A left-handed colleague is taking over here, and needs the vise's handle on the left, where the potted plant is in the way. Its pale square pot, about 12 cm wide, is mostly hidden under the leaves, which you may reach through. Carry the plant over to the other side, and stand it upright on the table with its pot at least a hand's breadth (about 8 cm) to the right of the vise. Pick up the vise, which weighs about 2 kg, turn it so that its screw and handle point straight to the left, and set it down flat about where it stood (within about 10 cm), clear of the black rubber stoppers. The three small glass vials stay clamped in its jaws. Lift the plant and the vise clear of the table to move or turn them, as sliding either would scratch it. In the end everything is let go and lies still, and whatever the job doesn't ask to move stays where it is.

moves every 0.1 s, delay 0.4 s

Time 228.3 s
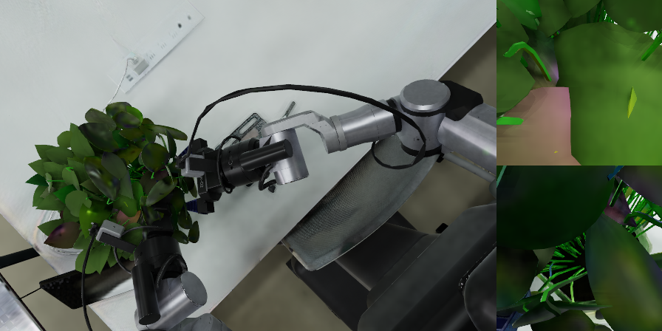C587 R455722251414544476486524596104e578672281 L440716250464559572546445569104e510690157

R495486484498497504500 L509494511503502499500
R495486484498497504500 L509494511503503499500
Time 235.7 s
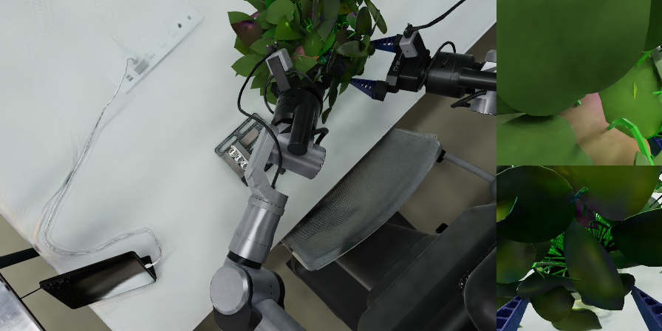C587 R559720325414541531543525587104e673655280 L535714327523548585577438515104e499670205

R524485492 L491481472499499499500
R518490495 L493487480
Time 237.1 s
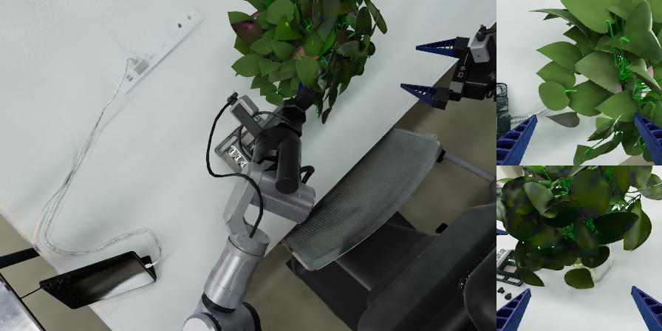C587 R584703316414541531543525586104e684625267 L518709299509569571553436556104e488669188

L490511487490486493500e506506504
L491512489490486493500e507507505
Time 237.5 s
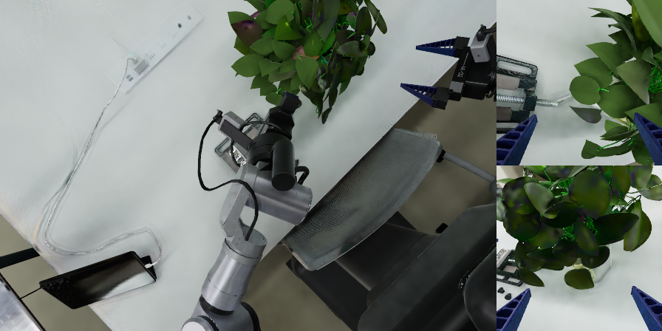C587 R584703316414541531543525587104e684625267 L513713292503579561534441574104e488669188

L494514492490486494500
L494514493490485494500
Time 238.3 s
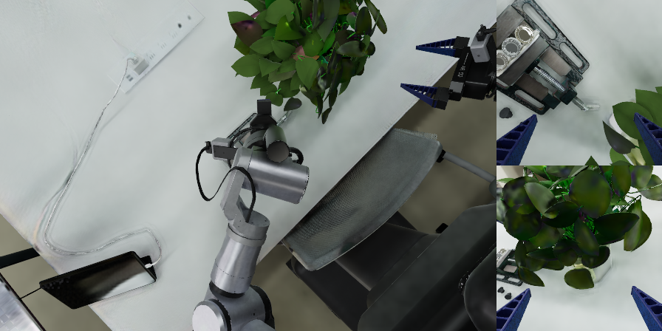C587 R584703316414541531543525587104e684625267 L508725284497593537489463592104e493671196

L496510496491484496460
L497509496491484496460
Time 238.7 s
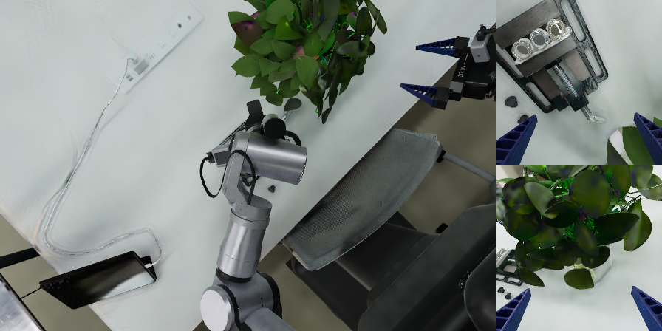C587 R584703316414541531543525587104e684625267 L507729282497597523465477591104e497671202

L498507497491484497465e500483516
L495506497491486499482
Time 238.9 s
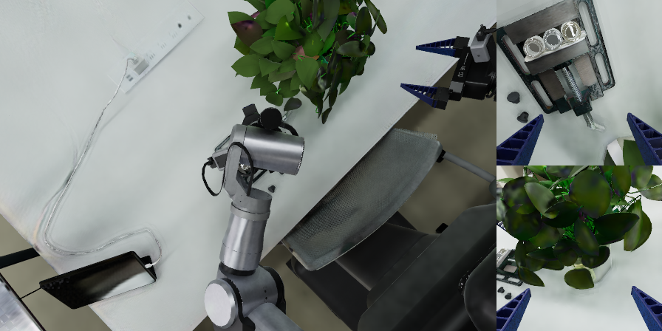C587 R584703316414541531543525587104e684625267 L506731281497599516454484587071e499670205

L498504498495492499495
L499503498498496499500
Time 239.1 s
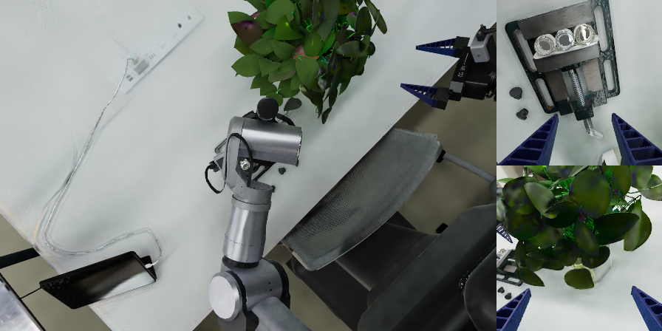C587 R584703316414541531543525587104e684625267 L506733280499600508441493580035e499667209

L499504498498497499500e496492503
L499504498e494491502
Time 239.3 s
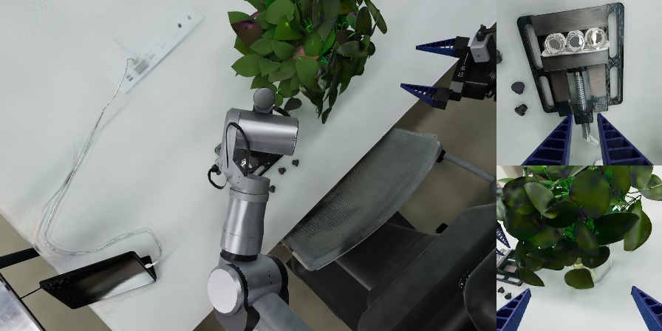C587 R584703316414541531543525587104e684625267 L505734280499600503435497576024e500665211

L495503498
L498503498
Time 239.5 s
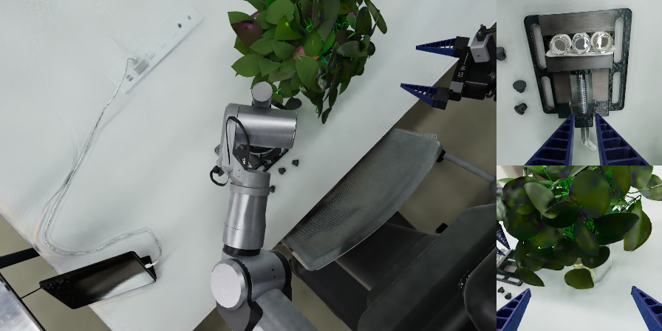C587 R584703316414541531543525587104e684625267 L505735280499600502433498574024e500664212

L499503499
L499502499
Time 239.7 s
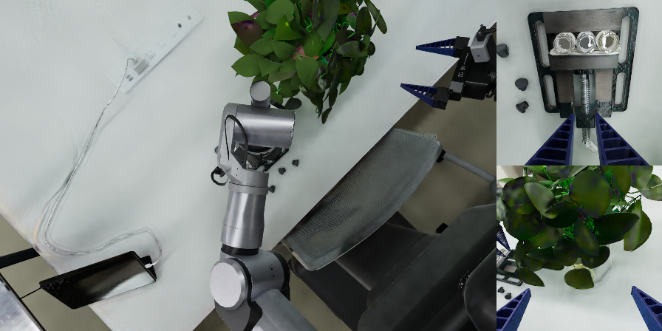C587 R584703316414541531543525587104e684625267 L505736279500600501432500573024e500663212

Le496496500
Le496495500
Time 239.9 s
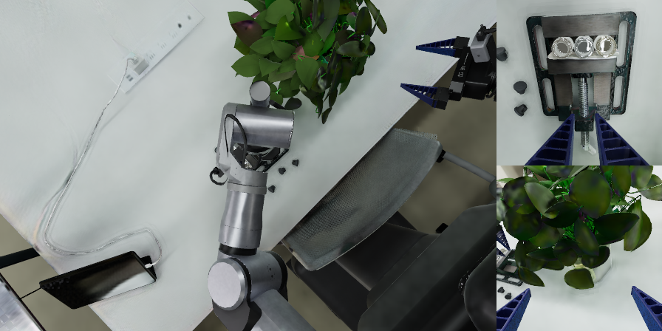C587 R584703316414541531543525587104e684625267 L505736279500600501432500573024e499663212

hold
hold
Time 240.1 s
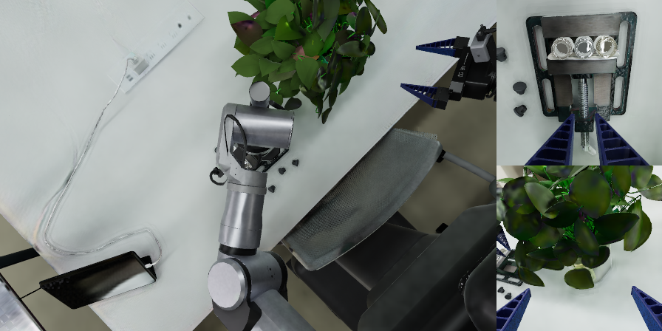C587 R584703316414541531543525587104e684625267 L505736279500600501432500573024e499662212

hold
L497511496
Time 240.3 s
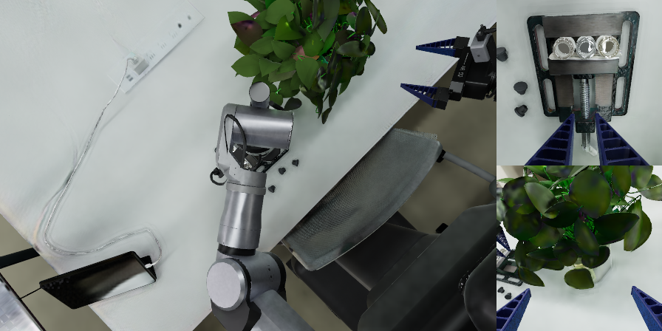C587 R584703316414541531543525587104e684625267 L505736279500600501432500573024e499662212

L493521493500499500500
L491525491
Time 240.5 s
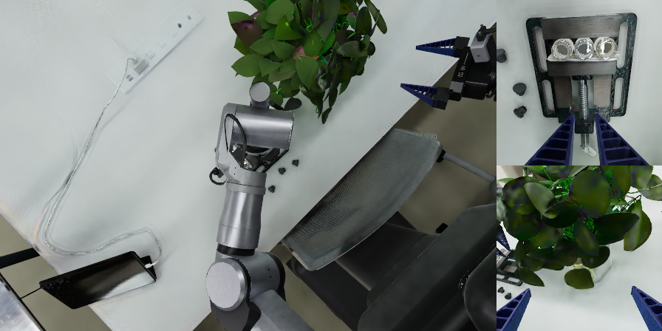C587 R584703316414541531543525587104e684625267 L505737279500600500432500573024e498662212

L492523493
L495518495
L498513497
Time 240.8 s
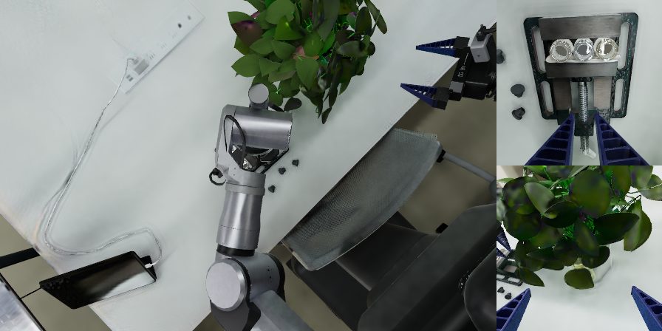C587 R584703316414541531543525587104e684625267 L503740278500600501432499573024e498663211

L500507499500499500477
L500503499500499500477
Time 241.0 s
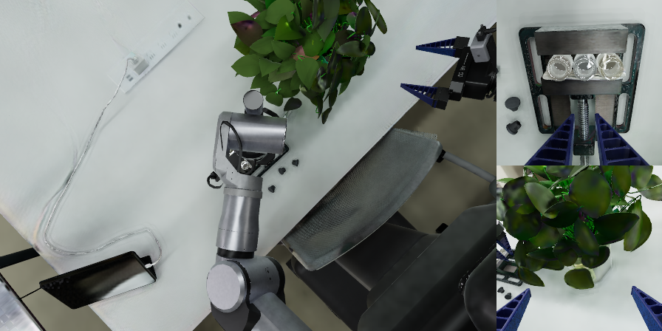C587 R584703316414541531543525587104e684625267 L502745277500600501431499573024e499665210

L500501498500500500488
L500500498500500500488
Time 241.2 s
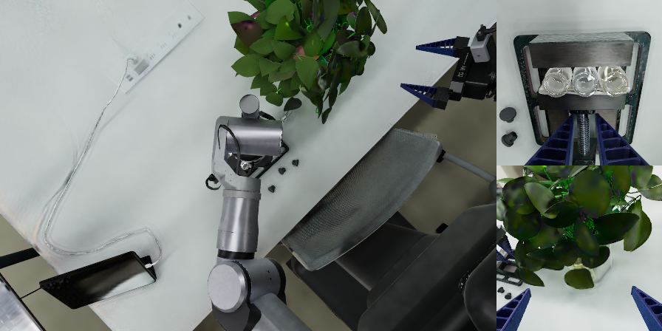C587 R584703316414541531543525587104e684625267 L501748276500600501431500573024e499666210

L500500498500500500488
L500498500
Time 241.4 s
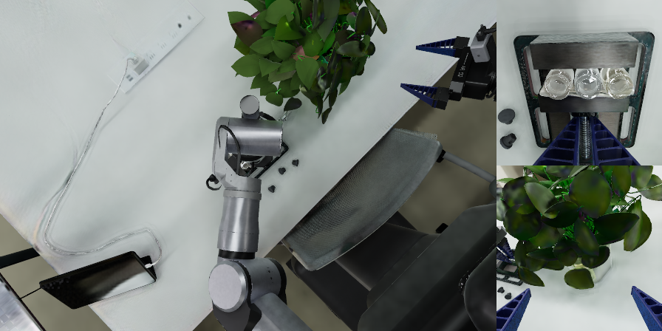C587 R584703316414541531543525587104e684625267 L501748276500600501431499572014e499666210

L500496501
L500490502
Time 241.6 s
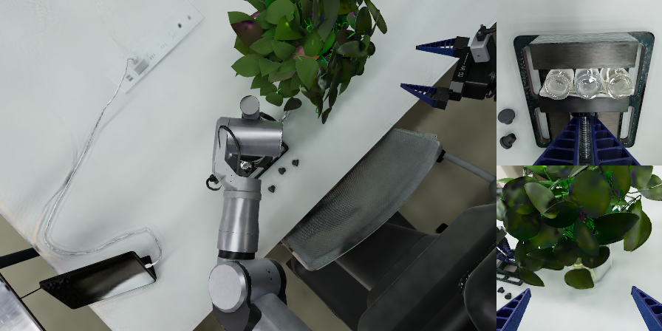C587 R584703316414541531543525587104e684625267 L501748276500600501431499572014e499666209

L500483504
L500473507
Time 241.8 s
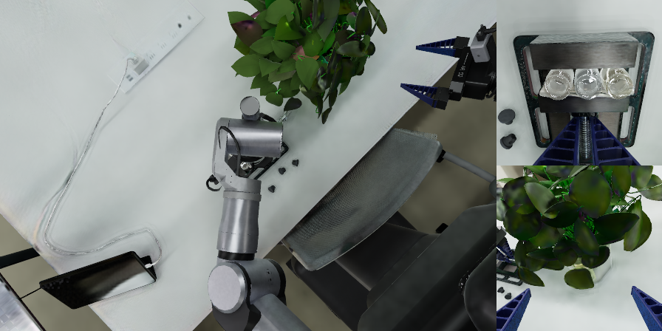C587 R584703316414541531543525587104e684625267 L501748276500600501431499572014e499666209

L500467509
L500466508e489482503
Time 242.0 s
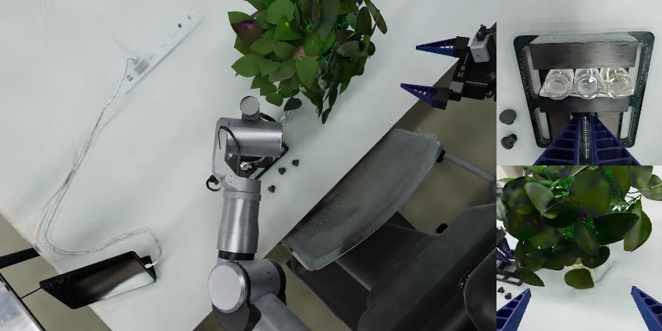C587 R584703316414541531543525587104e684625267 L501748275500600499430501572014e499666209

L500468507e489482503
L499479507
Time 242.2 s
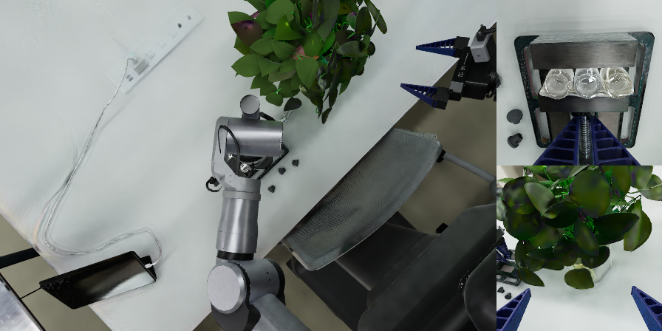C587 R584703316414541531543525587104e684625267 L501744274500600498430501572014e498665209

L500490506
L501494505
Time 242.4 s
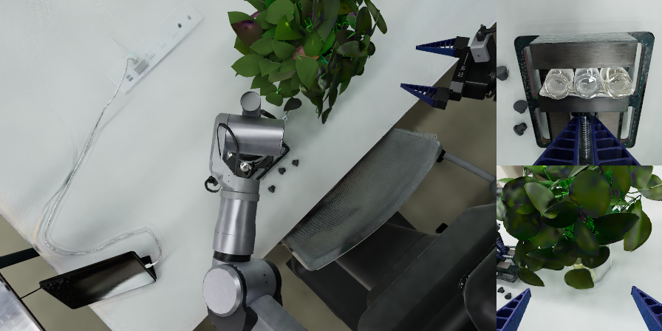C587 R584703316414541531543525587104e684625267 L501738275501600499430501571014e496662209

L501494505
L501494505
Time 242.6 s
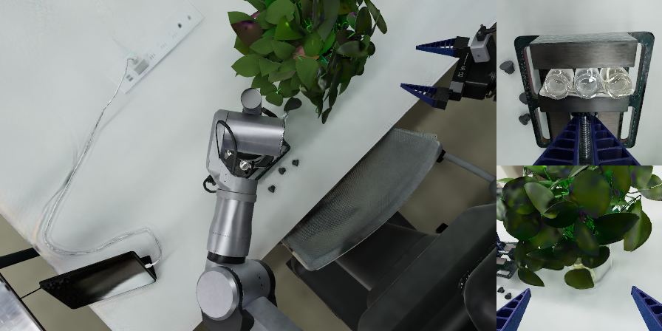C587 R584703316414541531543525587104e684625267 L501735275500600499430500572014e494660209

L500495504
L500497503
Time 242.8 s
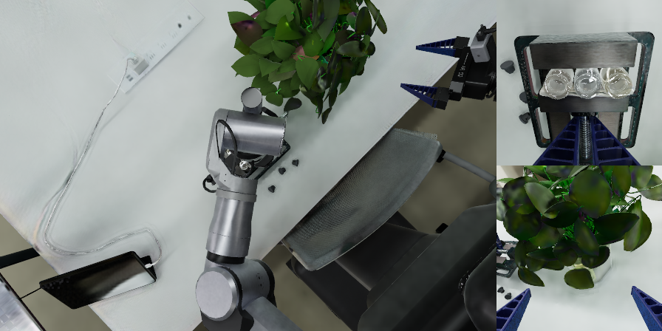C587 R584703316414541531543525587104e684625267 L501735275500600499430500572014e494660209

L500498502
hold
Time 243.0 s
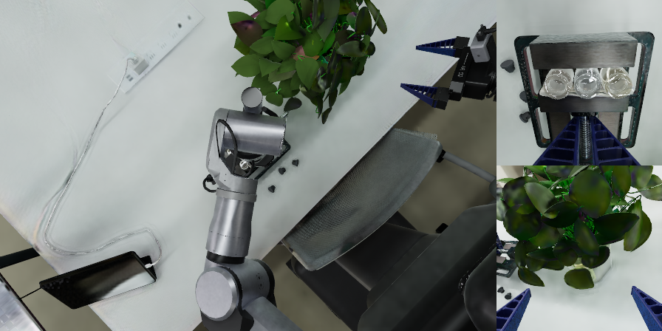C587 R584703316414541531543525587104e684625267 L501734276500600500431500572014e494660210

hold
hold
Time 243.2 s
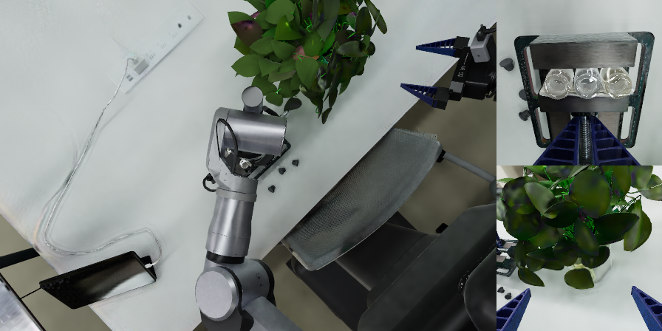C587 R584703316414541531543525587104e684625267 L501733276500600500431500572014e494659210

L500500500500503500490
L500500500500506500490
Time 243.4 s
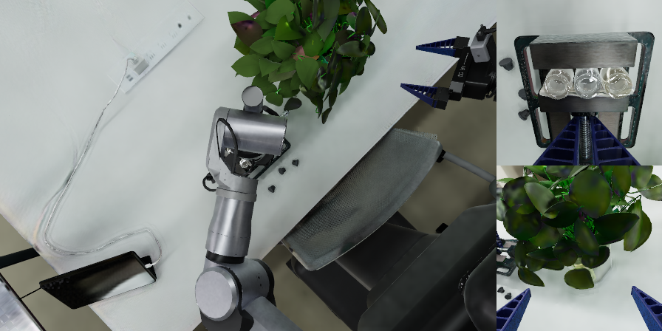C587 R584703316414541531543525587104e684625267 L501733276500600500431500572014e494659210

L500500500499511500490
L499501499499515500490
L499501499500518501490
L499501499500521501490
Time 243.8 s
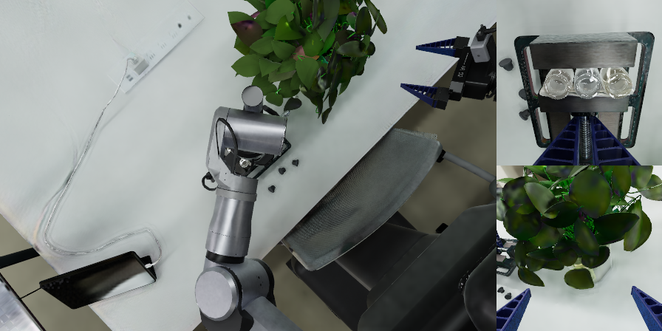C587 R584703316414541531543525587104e684625267 L502733277500600501434499575014e494659210

L499501498499525501490
L499501499499527500490
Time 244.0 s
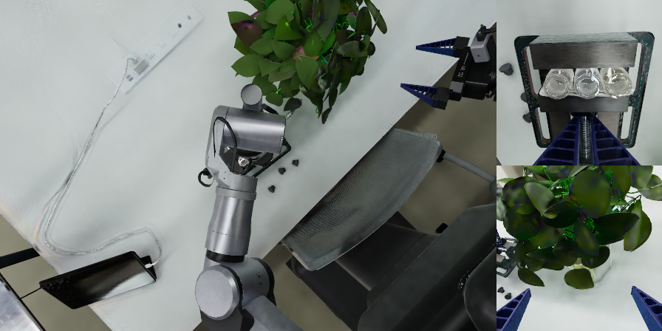C587 R584703316414541531543525587104e684625267 L502733277500600500443500582014e494658211

L499501499500528500490
L498501499500529500490
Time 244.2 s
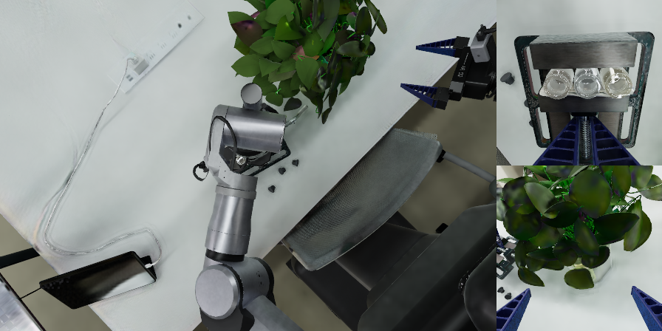C587 R584703316414541531543525587104e684625267 L502733277500600501457499590014e494657211

L498501498499529501490
L498501499499529501490
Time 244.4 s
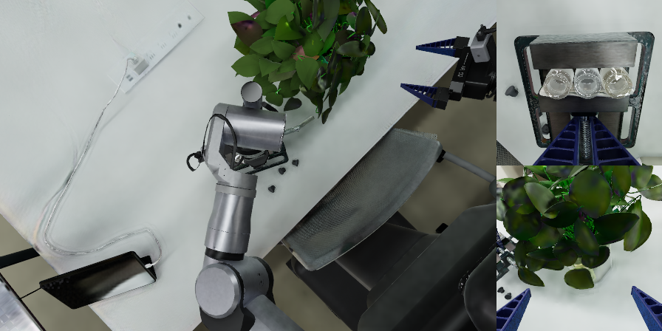C587 R584703316414541531543525587104e684625267 L502733277500600500477500597014e494657212

L500501499500530500490
L499501499500529500490
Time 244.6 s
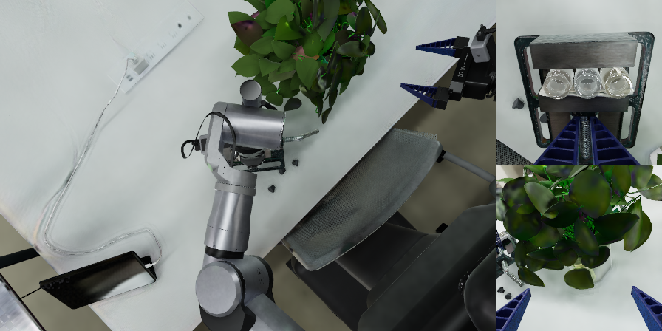C587 R584703316414541531543525587104e684625267 L502733277501600501499499600014e494656212

L498502498499529501490
L498501499499529501490
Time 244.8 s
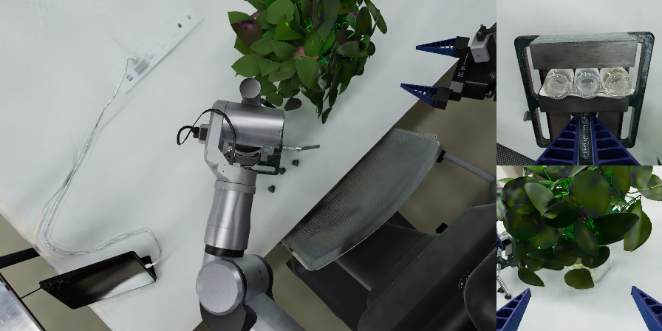C587 R584703316414541531543525587104e684625267 L502733277501600500522500598014e495655213

L499501499500529500490
L498501498500529501490
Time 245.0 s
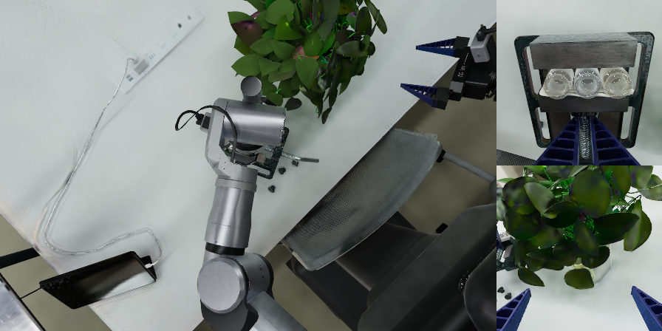C587 R584703316414541531543525587104e684625267 L502733277501600501543499590014e495654214

L498501498499529501490
L499501498499530501490
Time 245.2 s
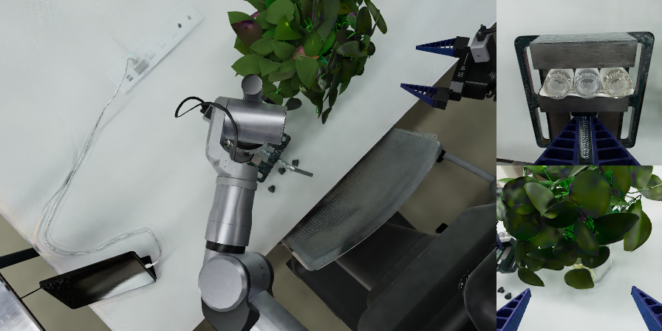C587 R584703316414541531543525587104e684625267 L502733277501600500562499578014e495653215

L499501499500529500490
L498501498500529501490
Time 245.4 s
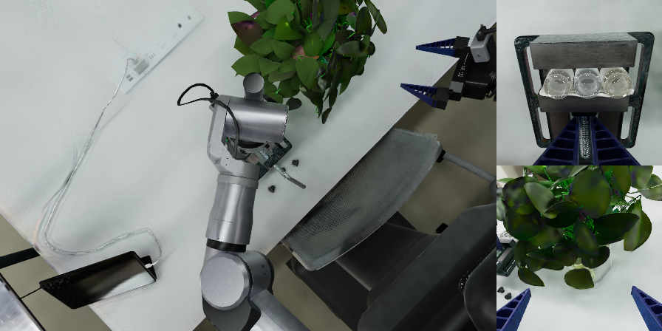C587 R584703316414541531543525587104e684625267 L502733277501600501578499563014e496652215

L497500498500530501490
L498501498499530501490
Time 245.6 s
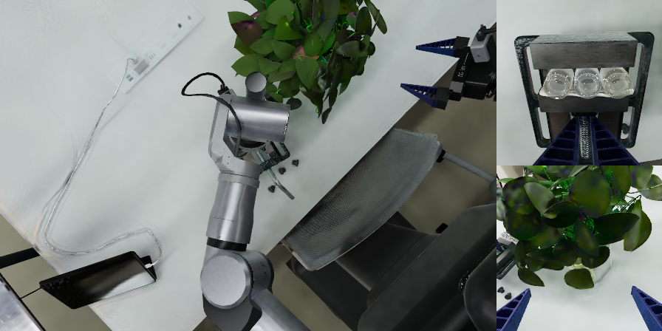C587 R584703316414541531543525587104e684625267 L502733277501600500590499543014e496652216

L498501498499528501490
L498501499499527501490
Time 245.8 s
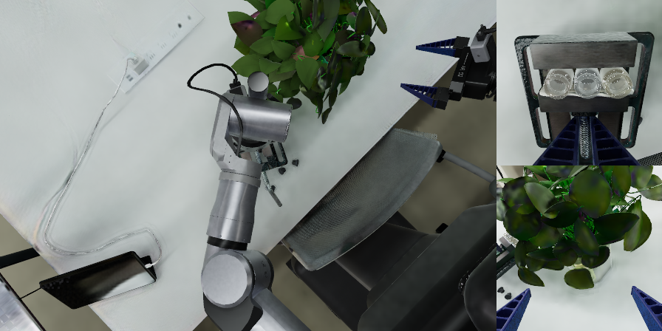C587 R584703316414541531543525587104e684625267 L502733277501600501598499522014e496651216

L498501499500525500490
L498501499500523500490
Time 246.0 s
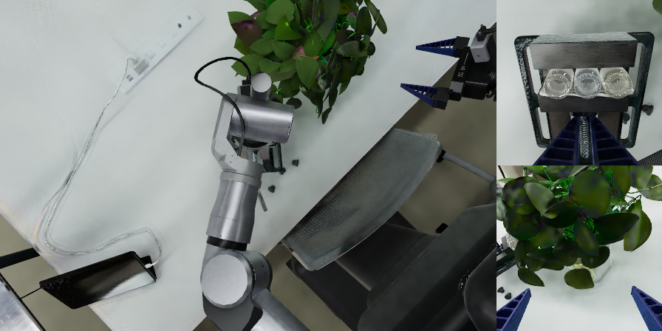C587 R584703316414541531543525587104e684625267 L502733277501600500600499499014e496651216

L497503498499521501490
L496506499499519501490
